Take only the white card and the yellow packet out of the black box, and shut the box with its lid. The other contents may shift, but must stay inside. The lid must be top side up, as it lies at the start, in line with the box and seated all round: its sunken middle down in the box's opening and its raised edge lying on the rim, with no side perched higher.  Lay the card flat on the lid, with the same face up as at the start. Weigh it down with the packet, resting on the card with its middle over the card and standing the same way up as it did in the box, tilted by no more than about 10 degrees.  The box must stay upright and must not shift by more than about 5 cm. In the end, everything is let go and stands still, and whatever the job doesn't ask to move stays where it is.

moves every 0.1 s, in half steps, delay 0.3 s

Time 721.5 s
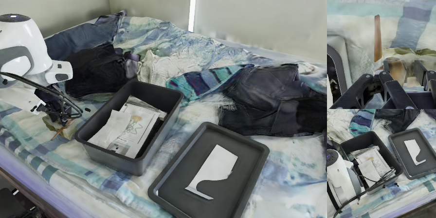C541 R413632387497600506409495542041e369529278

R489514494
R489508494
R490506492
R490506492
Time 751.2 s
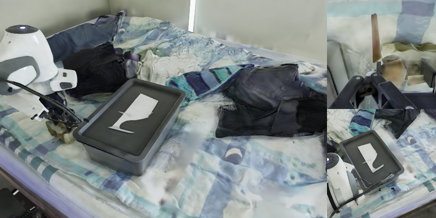C541 R413639389497600505413495549060e367528285

R501496498
hold
hold
hold
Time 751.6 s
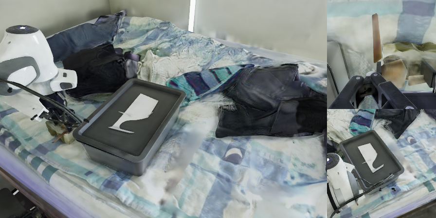C541 R414639389497600505413495550060e366528285

hold
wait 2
R498500499499500502460
R500500500500500500460
R498500499499500502460
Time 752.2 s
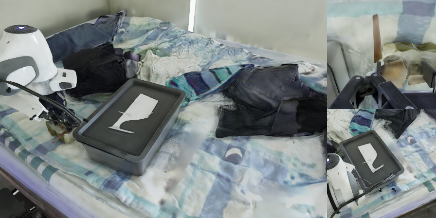C541 R414638389497600505413495550060e366528284

R498500499500500500460
R498502499499500502460
R498502499499500502460
R498502499499500502460
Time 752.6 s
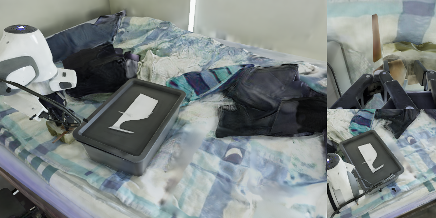C541 R414638389497600505413495550041e366528284

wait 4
R500478500
R500454500
R500424500
R502402505
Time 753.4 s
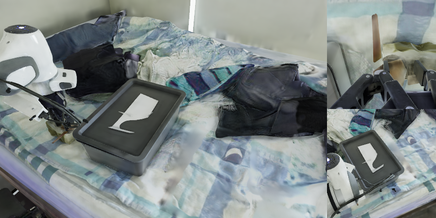C541 R414638388497600505414495550041e366528284

R504388506
R507386505
R509382503
R509380503
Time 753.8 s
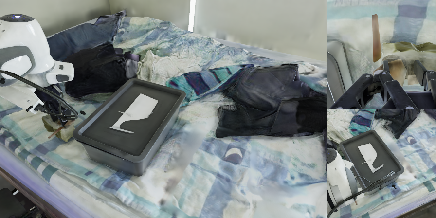C541 R413630388496600504413494549041e364529281

R511378504
R513376505
R552398508499502497490
R592420511498500495490
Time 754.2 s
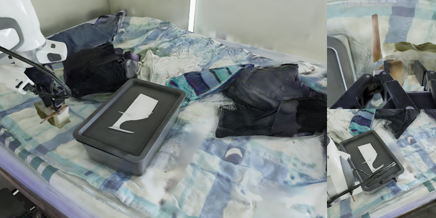C541 R412614388496600505413494549041e362529277

R636452511496500494490
R662478514493498495490
R676494519493496495490
R678500524491494495490
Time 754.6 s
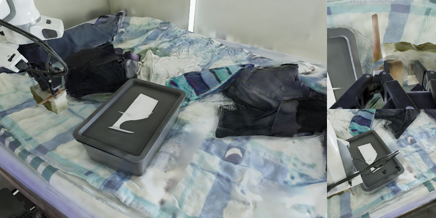C541 R417599388496600507413494549041e362529277

R677498526491494495490
R677496526491494495490
R676494523490494492490
R679494522490494492490
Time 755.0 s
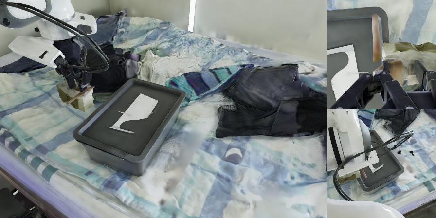C541 R439598388497600506413494548041e370528286

R675500521490494492490
R672506522490496492490
R636530518491496495490
R598554517491496495490
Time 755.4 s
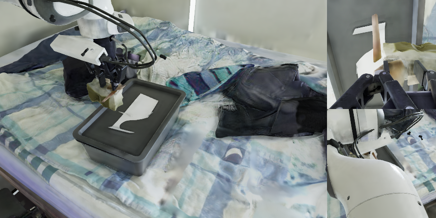C541 R462599390498600505412496547041e381529298

R559556514493498495490
R537548515496498494490
R528530512498498493490
R525522509500498494490
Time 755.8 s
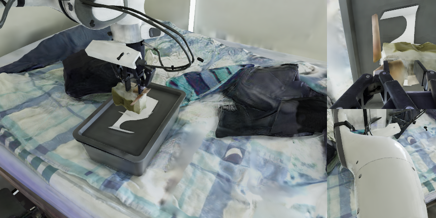C541 R478604391498600502411497546041e390532308

R521514505500498494490
R520510505500498494490
R518506504500498494490
R518504504500498494490
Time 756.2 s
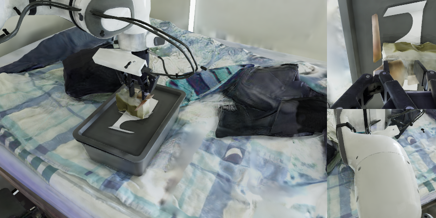C541 R480609392497600501411497546041e393534310

R516504501500500494490
R513504500
R507502498
R503502497
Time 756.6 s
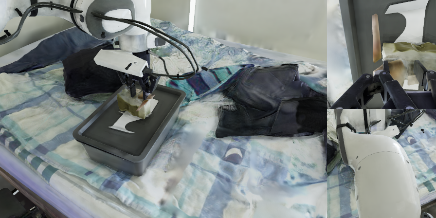C541 R481610393498600501411498545041e393534311

hold
hold
hold
hold
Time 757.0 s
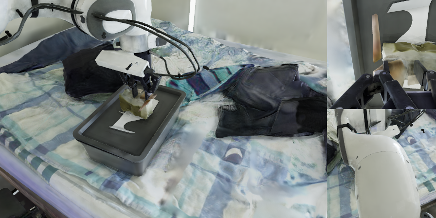C541 R482610393500600501411499545041e393534311

hold
R501502498500500500519
R501502498500500500519
R501502498500500500519
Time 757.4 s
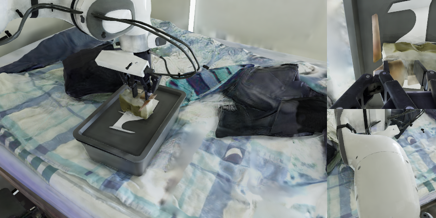C541 R482610393500600501411500545041e393534311

R499500502500500500513
R499496504
R498494506
R499494504
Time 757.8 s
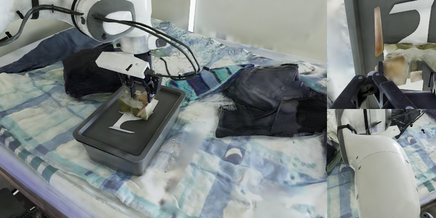C541 R483611392500600501411500545058e393534311

R499494504
R499494504
R499494502
R499494502
R499496502
R497476501500500500507
R498458499499500502507
R496436499499500502514
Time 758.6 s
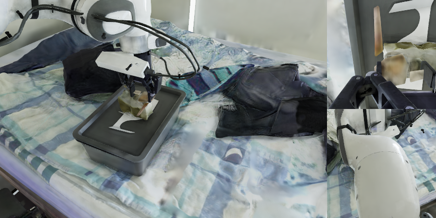C541 R483611393501600501411500545060e393534311

R495420496499500502509
R492412493497502503516
R491410490497502503509
R477420469497502503510
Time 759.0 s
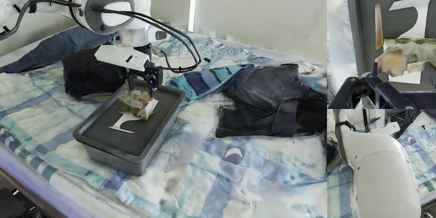C541 R483605393501600502410501545073e393534311

R463430449
R454448437
R452462432
R462484446
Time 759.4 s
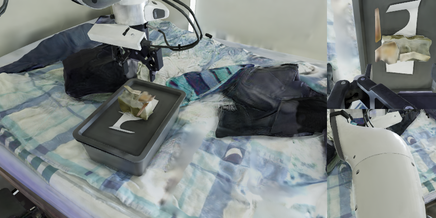C541 R481592392501600502410500544087e391533309

R471500462
R481510474
R487514483
R490514486
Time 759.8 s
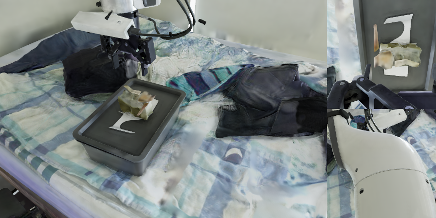C541 R477584386502600502410501544088e387531304

R492512487
R494508487
R495504490
R496500494
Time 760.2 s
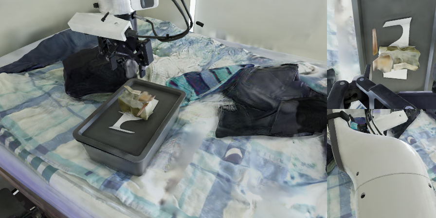C541 R476585384501600501410500545088e386531303

R497498497
hold
hold
hold
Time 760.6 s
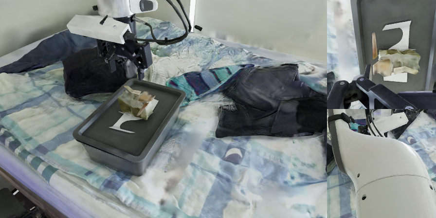C541 R475585383500600500411500545088e386530302

hold
hold
hold
hold
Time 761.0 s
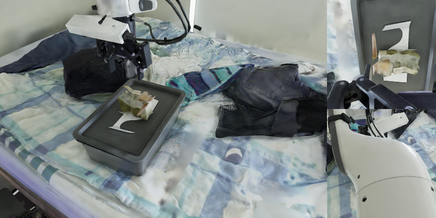C541 R475585383500600501411500545088e385530302

hold
hold
hold
hold
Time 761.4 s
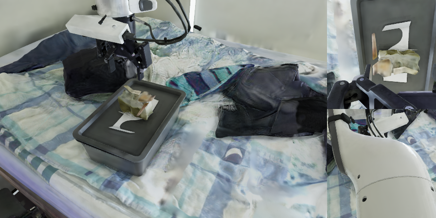C541 R475585383500600501411500545088e385530302

hold
hold
hold
hold
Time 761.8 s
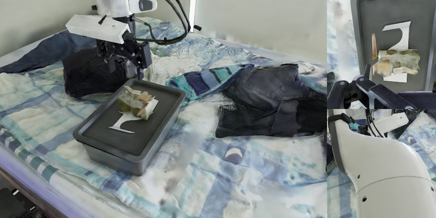C541 R475585383500600501411500545088e385530302

done
